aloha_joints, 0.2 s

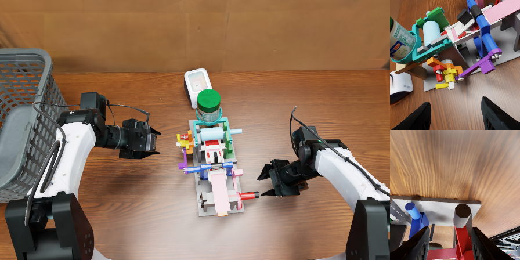R joints -1 94 55 -56 -33 79, 255 -162 81, -5 53 -84, -99 -13 -3, 43. L joints 6 100 78 -61 53 107, 349 147 194, 15 -79 -60, -93 9 -36, 48. Camera 20 36 866, 48 0 -88, -2 -100 -1
[0.107, 1.747, 1.369, -1.066, 0.926, 1.869, 0.49, -0.011, 1.639, 0.961, -0.979, -0.574, 1.373, 0.44]

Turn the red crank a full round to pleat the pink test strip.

[0.107, 1.747, 1.369, -1.066, 0.926, 1.869, 0.49, -0.025, 1.628, 0.917, -0.961, -0.619, 1.403, 0.43]
